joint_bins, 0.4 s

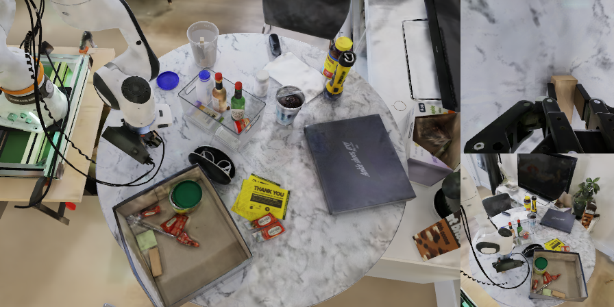R joints 1 24 -10 -155 34 165 -101, 298 -77 21, -21 10 -97, -83 51 23, 26. Camera 602 -595 974, -1 45 -89, 100 2 0

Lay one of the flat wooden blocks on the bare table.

127 128 129 128 129 128 127 113
